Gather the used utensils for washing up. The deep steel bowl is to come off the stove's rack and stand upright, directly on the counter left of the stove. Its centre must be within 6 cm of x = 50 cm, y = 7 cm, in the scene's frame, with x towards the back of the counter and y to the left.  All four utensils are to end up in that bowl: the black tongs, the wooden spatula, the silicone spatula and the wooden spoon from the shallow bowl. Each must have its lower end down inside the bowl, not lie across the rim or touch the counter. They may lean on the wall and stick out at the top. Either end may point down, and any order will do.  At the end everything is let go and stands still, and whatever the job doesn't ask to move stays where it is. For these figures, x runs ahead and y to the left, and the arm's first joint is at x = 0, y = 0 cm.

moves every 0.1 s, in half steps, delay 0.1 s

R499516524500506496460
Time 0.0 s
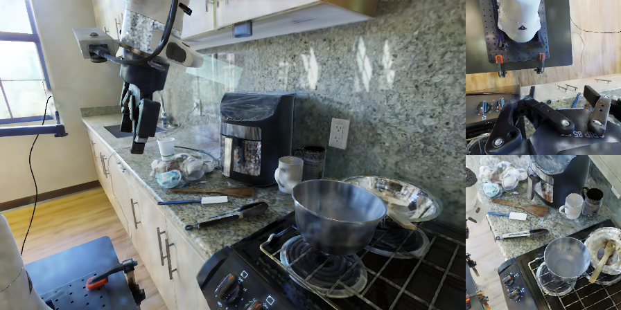C519 R449535359465594504447477582089e379452283

R499534551500510491460
R497550572500516487460
R495542563498514490461
R495544563498514490472
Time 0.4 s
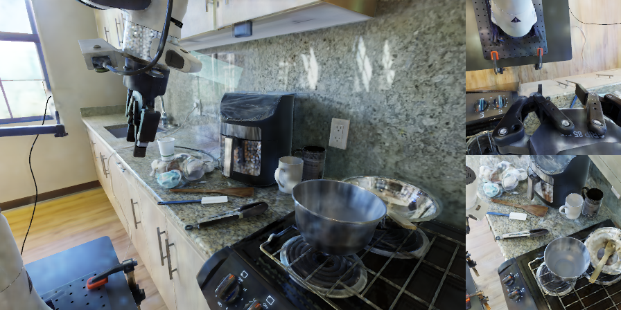C519 R449539365470595506449479584060e379451284

R499546569499518488481
R500552580500520487491
R498542562498516490500
R497544564498516490500
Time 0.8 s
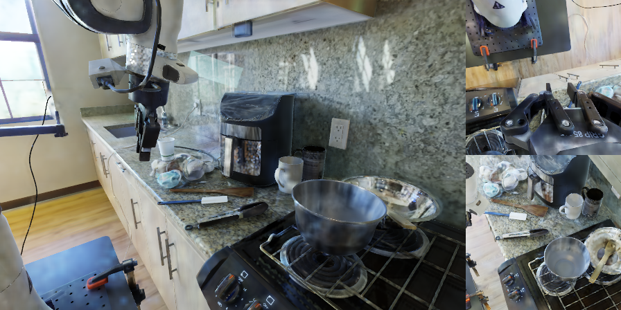C519 R448546375476597507454482587036e382449288

R499546569499518488500
R498552580499520488500
R497542564498516490500
R497546564497516492500
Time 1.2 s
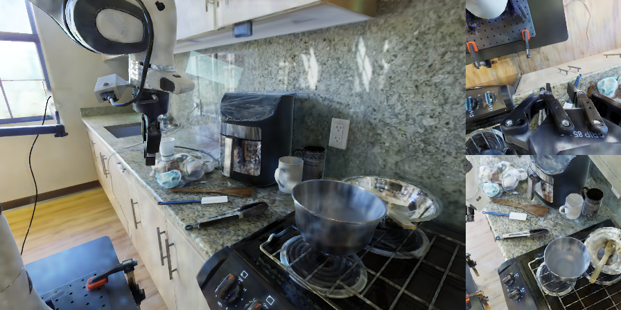C519 R448551383482598508459485590036e385447292

R499548569498518490500
R500554580497520487500
R498542566497516492500
R497546568497516492500
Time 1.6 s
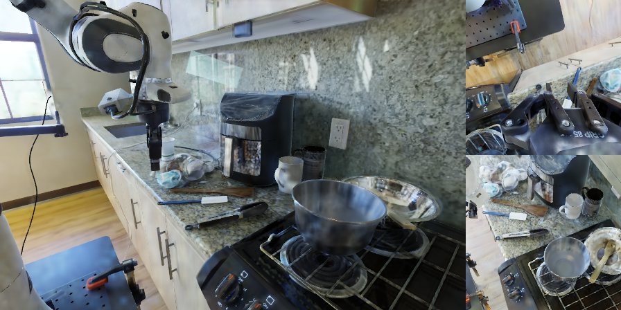C519 R448559393489599508466489594036e390444300

R501548574497516492500
R502556581496518489500
R505546565496514494500
R508552564495514493500
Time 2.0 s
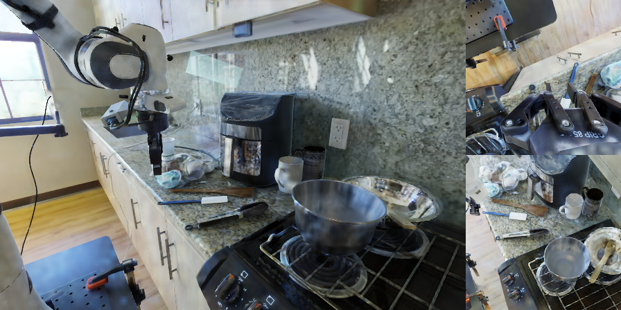C519 R446567402495600508473491596036e396442309

R512556566495516493500
R512564573494518490500
R509552563496514494500
R506558564496512494500
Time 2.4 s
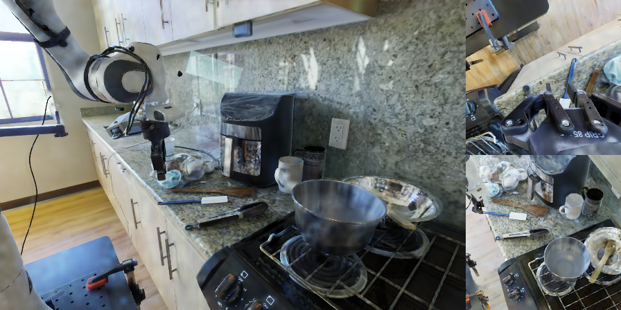C519 R446575409501600505480495598036e404441320

R507564566496514494500
R506570568496514494500
R503560560499512497500
R504556555500512500500
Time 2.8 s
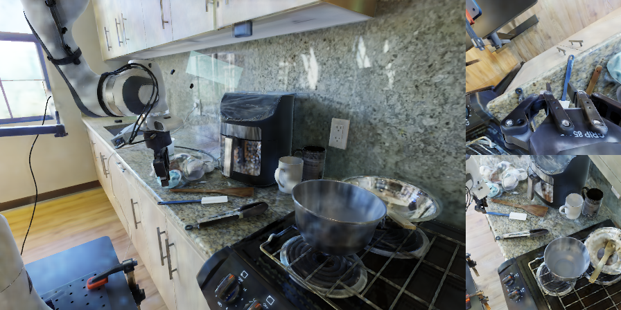C519 R446583416506600503485498599036e414443330

R507550548500510500500
R507544544499508497500
R508538538499508497500
R508532533499506497500
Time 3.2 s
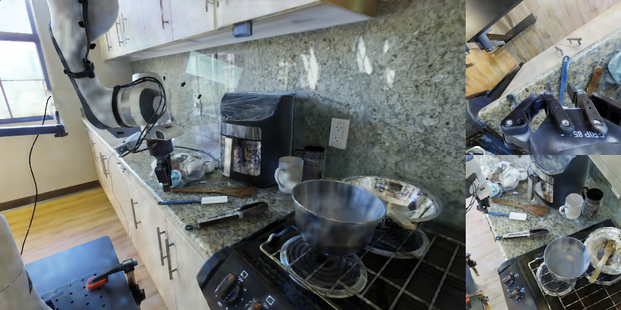C519 R446591422507600501489500599036e424446337

R505526530
R507522526501504498500
R506520523
R507518521502504496500
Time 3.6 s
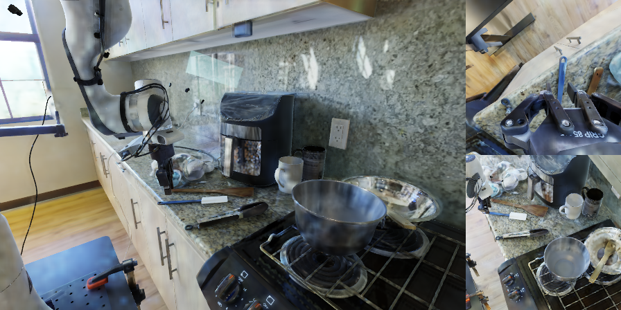C519 R446595424507600500492500600036e428448341

R507518521
R506514519
R507508517
R508504515
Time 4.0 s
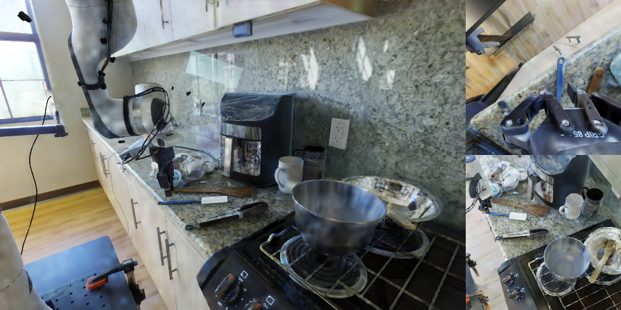C519 R446597426508600500493501600036e430450344

R509502513
R508500511
R509500509
R505500507
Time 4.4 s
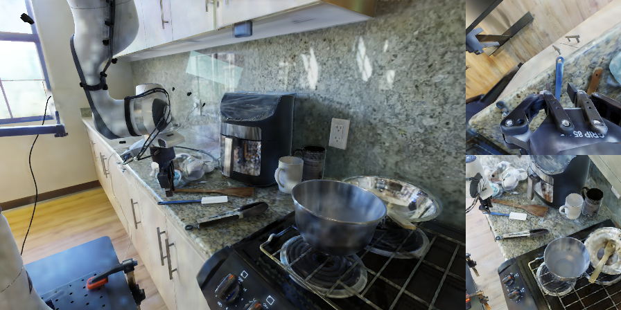C519 R446597426508600500493500600036e431450344

R504500506
hold
hold
hold
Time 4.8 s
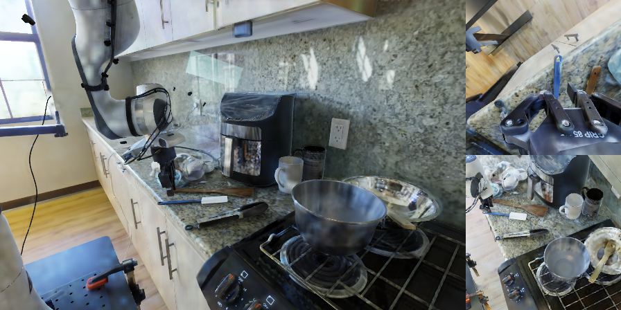C519 R447597427509600501493500600036e431451345

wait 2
R497516501
R495528502
R492536503
R492536503
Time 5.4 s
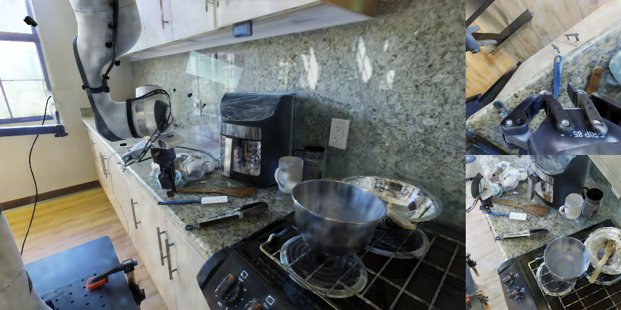C519 R447599427509600501493500600036e432451346

R496532504
R497526505
R499522506
R500520504
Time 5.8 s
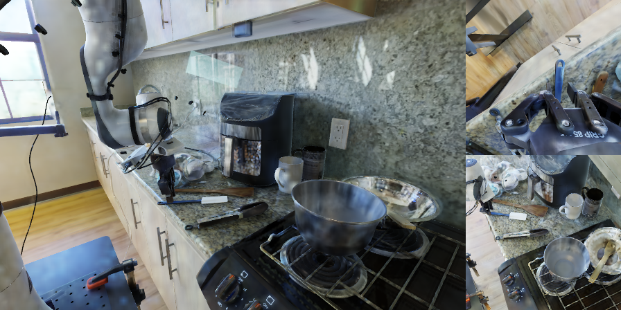C519 R446604427509600501493500600036e434454349

R500520504
R501516503
R501510503
R501504503
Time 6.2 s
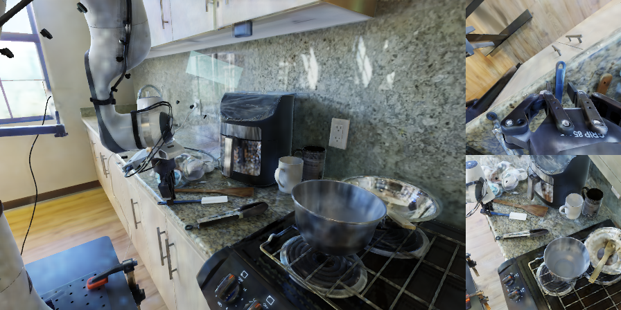C519 R446607428509600501493500600036e435455351

hold
hold
hold
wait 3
R500500500498502499464
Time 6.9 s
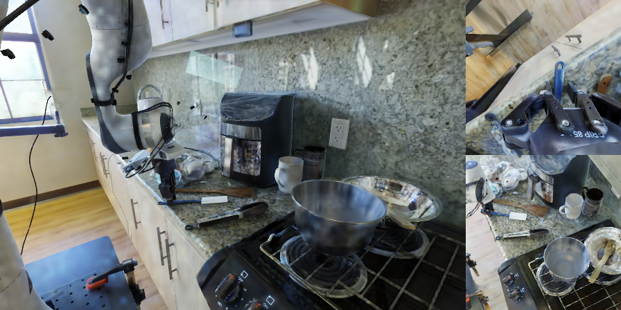C519 R446607428508600501493500600036e435456351

R500500500498502499464
R500500500498500499468
R501500498498500499478
R501500498498500499485
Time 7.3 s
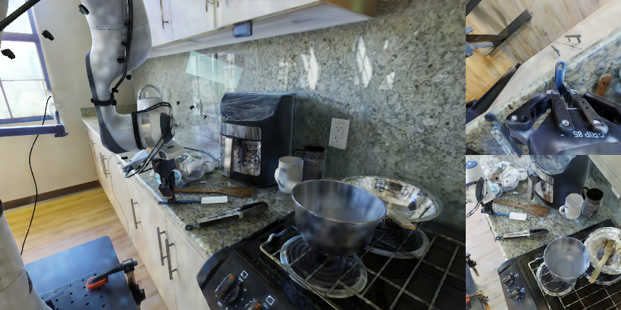C519 R446607428509600501494500600015e435456352

R501500498498500499485
R501500498498500499485
hold
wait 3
R494454499
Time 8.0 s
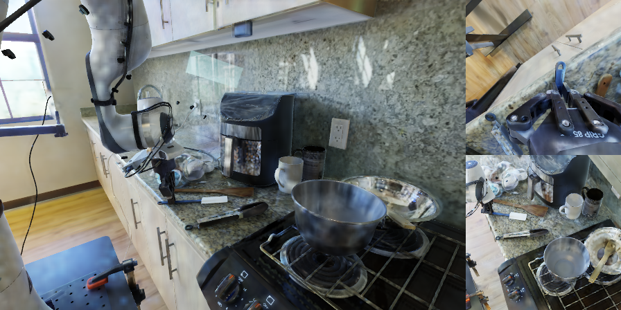C519 R446607428509600500494500600015e435455351

R489410499
R481366497
R481336493
R488370483
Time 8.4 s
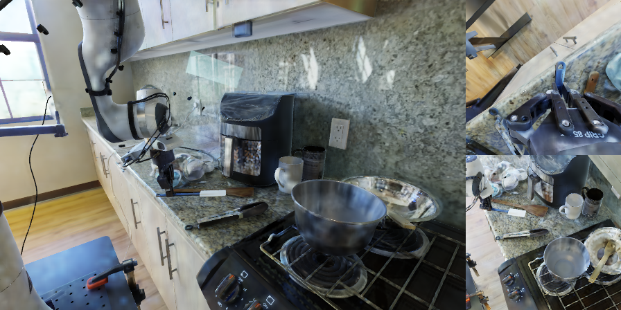C519 R444598431508600500495501600015e431452348

R496416473
R498462468
R498490468
R498500472
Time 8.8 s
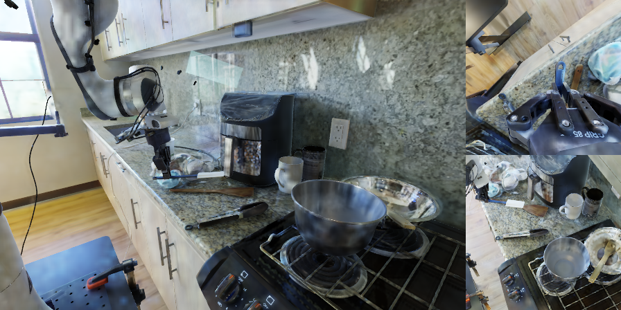C519 R443584431510599500495500600015e423446339

R497498479
R498494486
R499490493
R499490497
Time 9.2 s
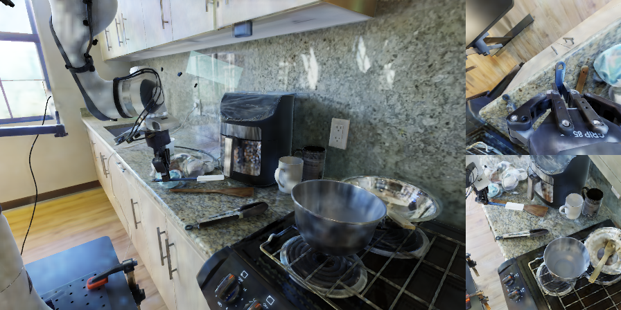C519 R443585428509600499494502600015e423446339

R500494500
hold
R500502504
R500504504
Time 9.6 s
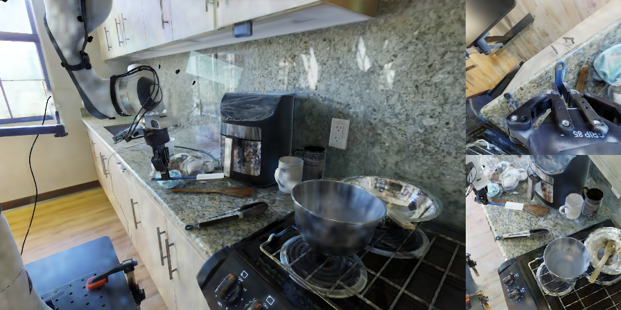C519 R443584427509600500493501600015e421445337

R500504504
R500504504
R500504504
R498504504
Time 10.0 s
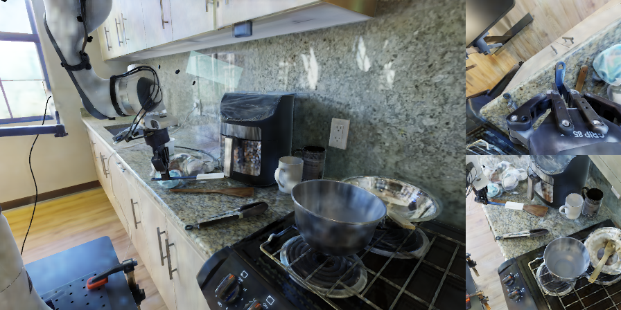C519 R443584428509600500493500600015e421445337

R499504502
R499504502
R525476477499496502490
R551448452499490502490
R574422428500484500490
R588400410500482496490
R588390396496482494490
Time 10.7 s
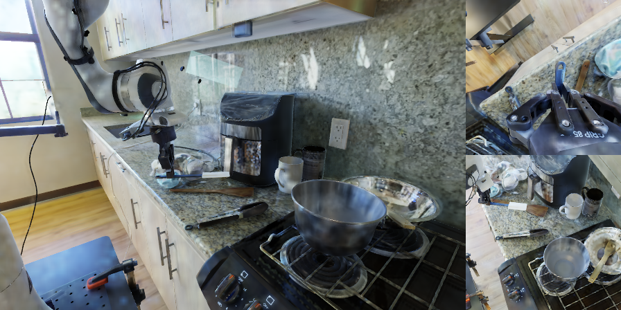C519 R450579424506600502489499599015e418444332

R581388393496480494490
R577392391496480496490
R574396392496480498490
R568412400497482501490
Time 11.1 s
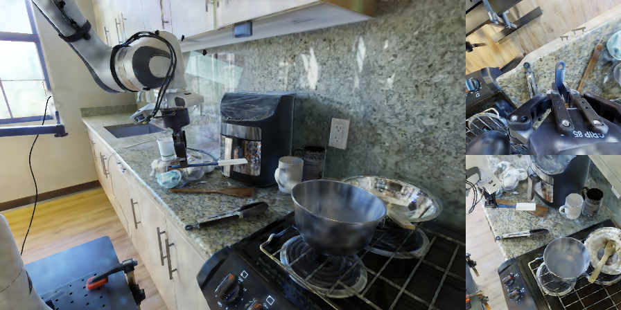C519 R464565411508600503479499598015e407441321

R559426409496484503490
R552438419496484504490
R529458443496488504490
R531462446496488507490
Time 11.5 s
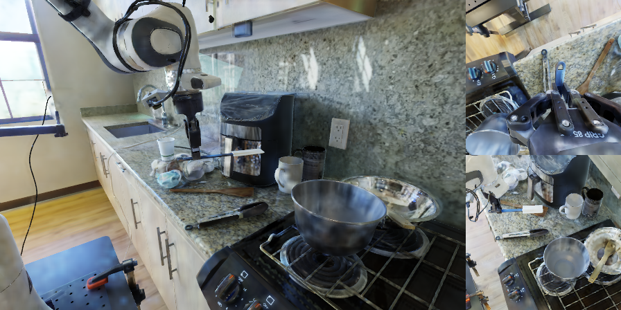C519 R475555399507600503472500596015e401441313

R538462443496488509490
R548458435495486511490
R539462450496490509490
R541462449495490511490
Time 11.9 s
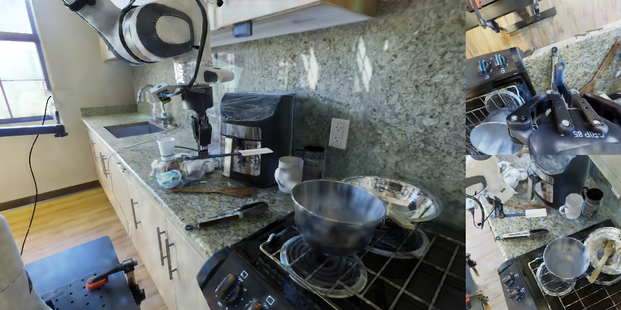C519 R481551391504600502466500594015e401441310

R545464446494488513490
R556462437493486514490
R566466430493484514490
R572472429490484515490
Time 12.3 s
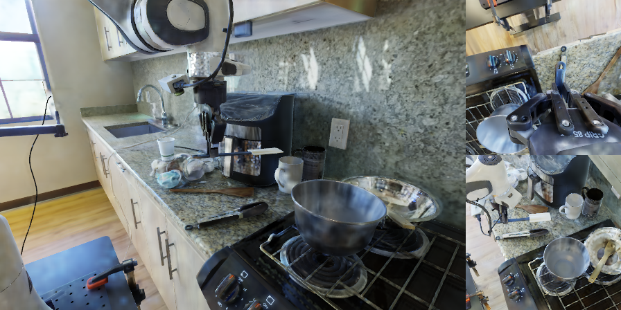C519 R488547383500600501461499592015e402441310

R573478429489484517490
R554484451488488514490
R556486450487486513490
R561486446486484515490
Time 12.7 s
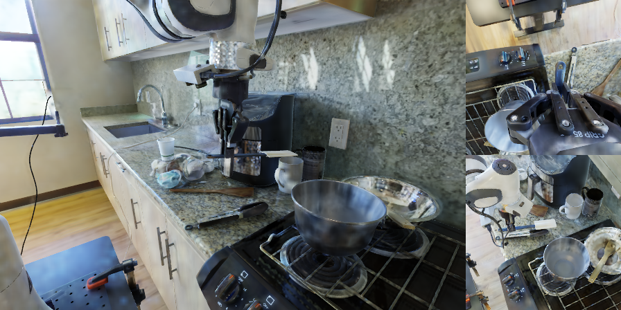C519 R497545373493600499455497589015e406441310

R571484435485484517490
R560486447487488513490
R564488445487488513490
R565488441484486514490
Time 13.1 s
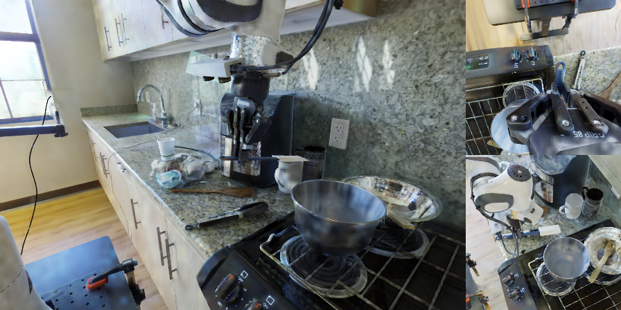C519 R504544366488599496449498586015e412441313

R573484431483484516490
R558486446485488513490
R564488445485488513490
R565488441483486516490
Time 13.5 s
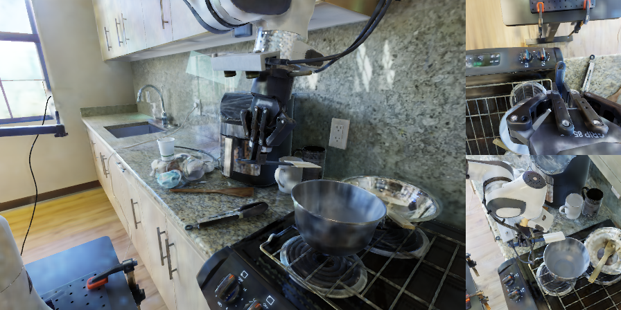C519 R512543358483598491444498583015e419441316

R574486432482484518490
R584502435478486522490
R592518441472486529490
R582524456473488527490
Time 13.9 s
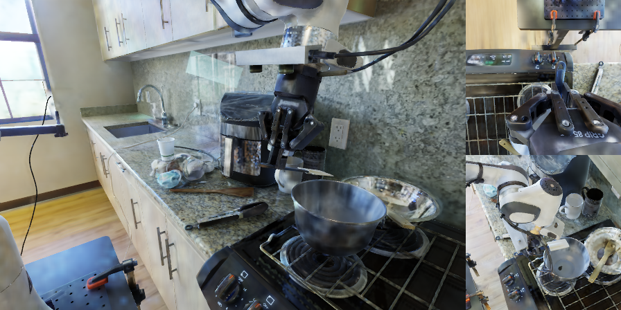C519 R520542349477596484439498579015e429444319

R574546481470490529490
R566558502469494531490
R555554510470496529490
R550552516472496524490
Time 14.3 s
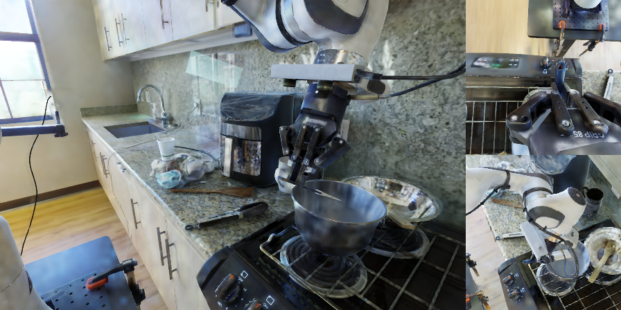C519 R528550347465590473436497577015e445450327

R544544515474496521490
R538532514477498515490
R533522510480498512490
R528512507482500509490
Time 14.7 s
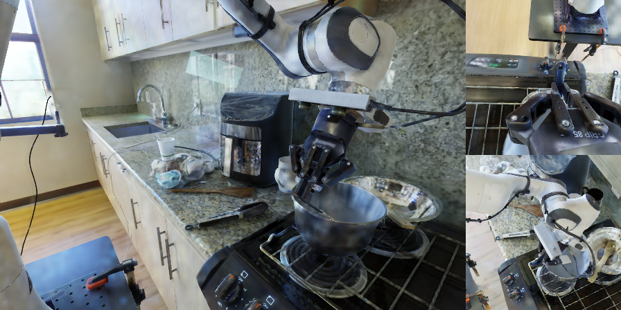C519 R532558349457584467435497576015e457459333

R523508503484500505490
R521504504487500504490
R517504502487500503490
R514504503488500501490
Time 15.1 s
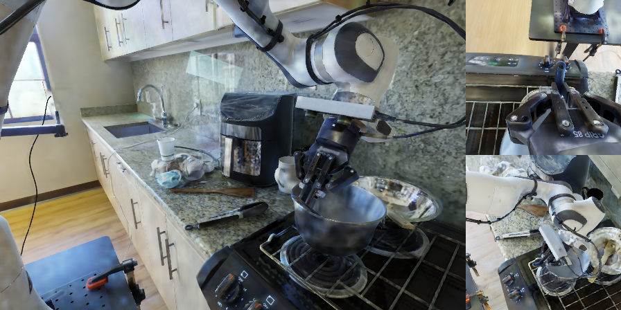C519 R535562351454581464435496576015e462465336

R514504503488500501490
R513502502488500501490
R509500500488500501517
R507498499488500501517
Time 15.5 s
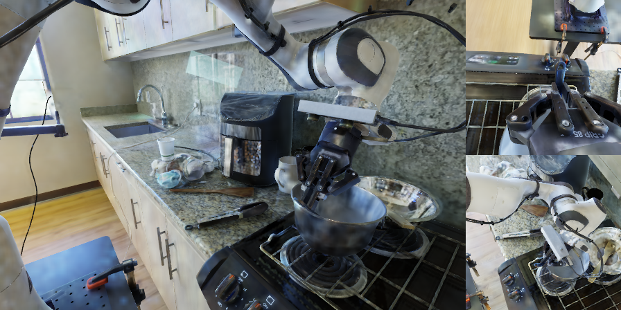C519 R536564351453581464435496576015e463467337

R505496498488500501517
R505494498488500501508
R505492498488500501500
R504490496488500501500
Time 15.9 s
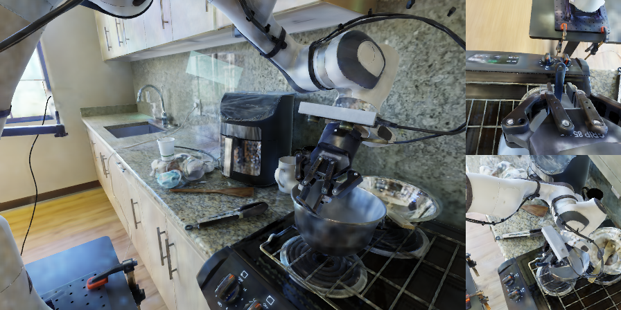C519 R536565352453580463435497576032e464468338

R505492498491500500500
R504496500494500499500
hold
hold
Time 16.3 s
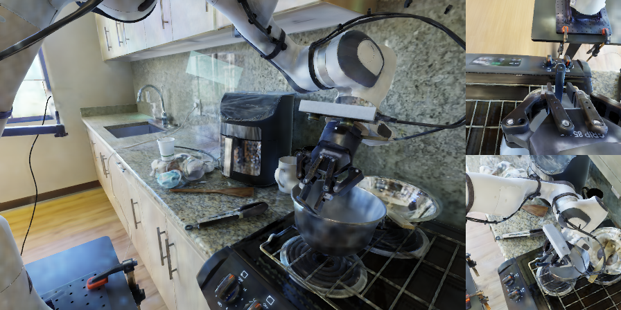C519 R537563351453579460434499576032e465469338

hold
hold
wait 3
R497464523504504497500
R498428548505508494500
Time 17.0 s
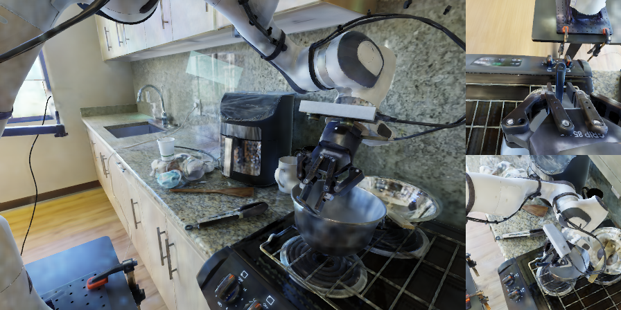C519 R537564351453578459435500576032e465469339

R480434571510512489514
R460454585513516487514
R440480588516518486510
R444496562512514490500
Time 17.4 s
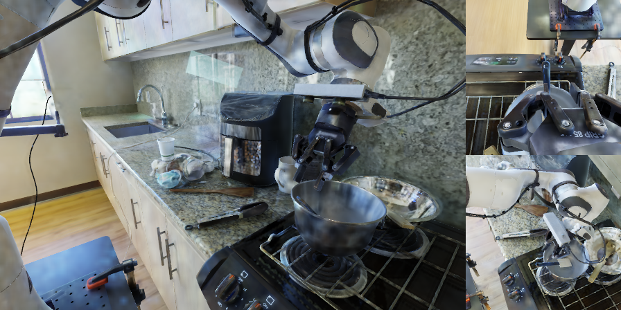C519 R537556359455581463438502578045e463467339

R440510557513514488500
R435518559514516485500
R426522568517520484500
R434516552513516487500
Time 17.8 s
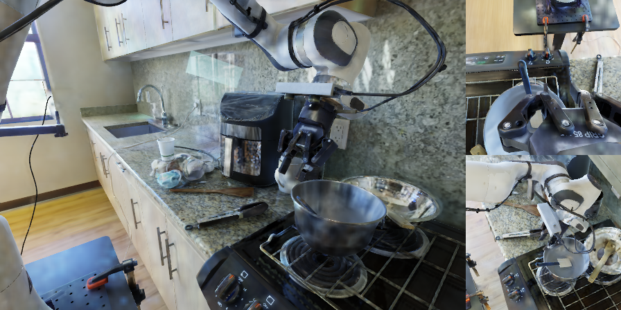C519 R531556369457585468443502582045e458463340

R431514553514516485500
R429514556515518483500
R423518564516520481500
R433512549513516487500
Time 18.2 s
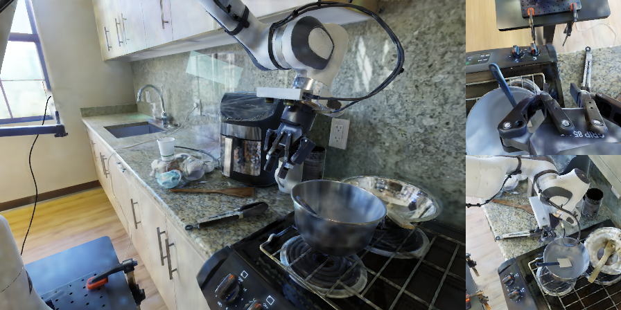C519 R522559380462589476450502586045e452458339

R430512550513516484500
R431514553513518484500
R427516562514520480500
R436512546512516486500
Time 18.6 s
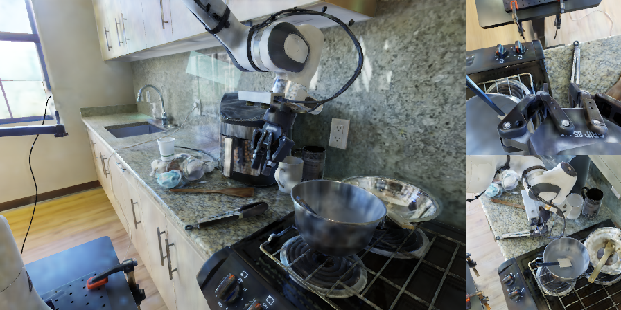C519 R515561389467593481456502590045e446454338

R434512547513516484500
R432512551513518484500
R427516560513522482500
R437512545512518486500
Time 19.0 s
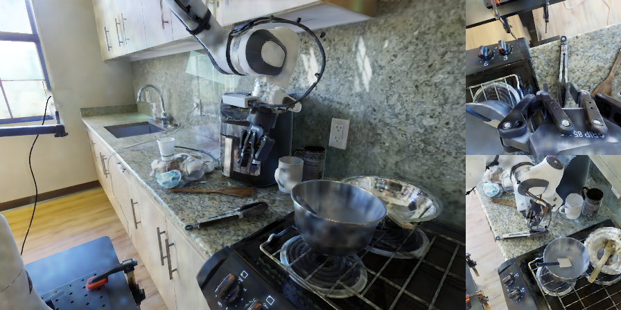C519 R507563399473595486462503593045e440451337

R435512546512518486500
R436512548513518484500
R430516554512520481500
R441512542510516485500
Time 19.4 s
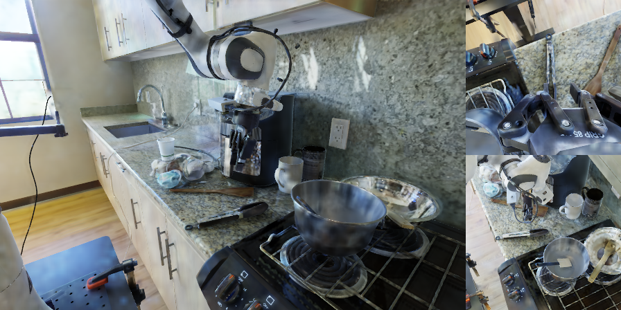C519 R501566407479597490468503595045e436449337

R439516541510516485500
R443518543508518484500
R438524547507520481500
R450520533506514483500
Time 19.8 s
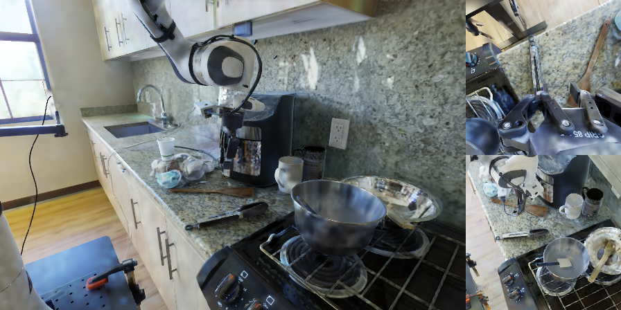C519 R492569417486599495477501597045e433448338

R450524533506514483500
R452530534506516483500
R448536541505518480500
R457532532505514485500
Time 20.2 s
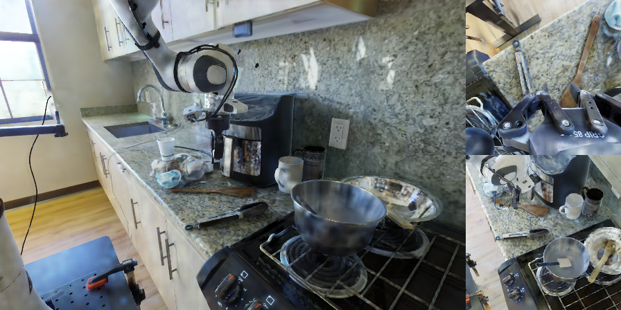C519 R484572425494600498484501599045e430448340

R457540537505512485500
R461550538504514484500
R457558546504516484500
R464550536504512488500
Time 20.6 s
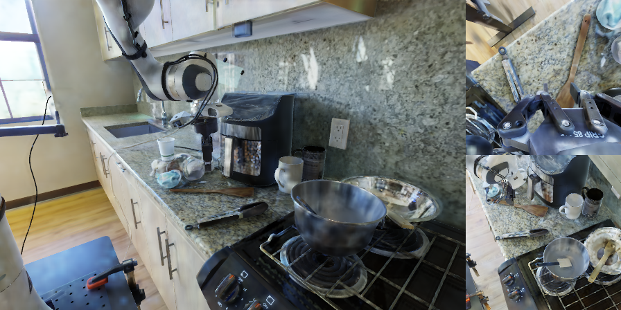C519 R477577432502600499490501599045e429449343

R463556538504512488500
R467558539504512487500
R467562544503514486500
R474554538504510488500
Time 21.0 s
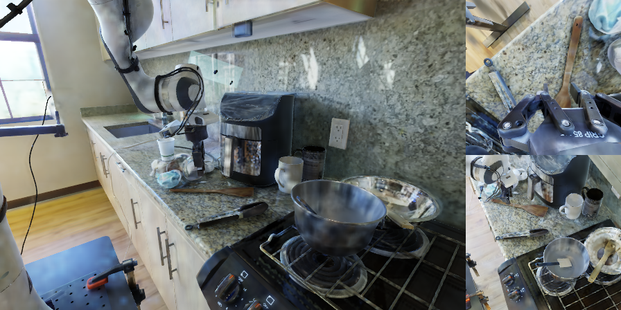C519 R471584438507600499495501600045e429452348

R480550535503510490500
R489546530503508490500
R495540527503508490500
R495536524504506493500
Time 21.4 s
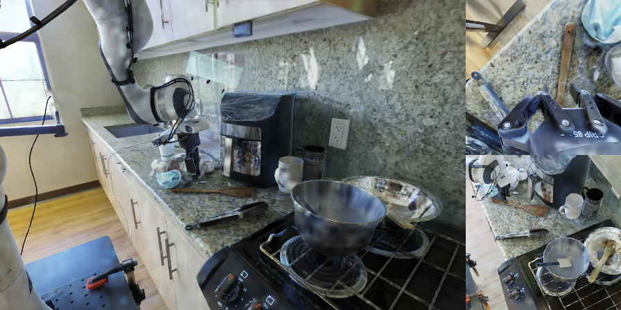C519 R466592443512599498500502600045e429456355

R496532521504506493500
R498526517503504495500
R500522513503504495500
R500520513504504496500
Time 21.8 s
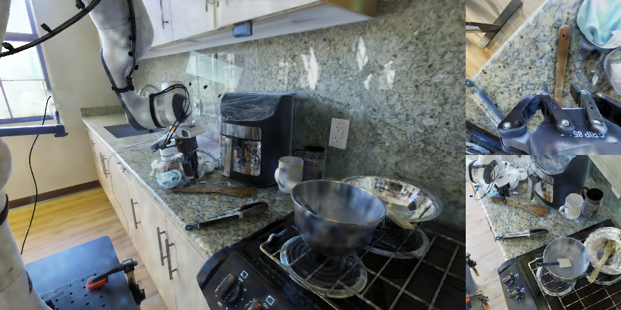C519 R464596446515599498503502600045e428458359

R501520512504502496500
R501520512504502496500
R503516508
R504512506
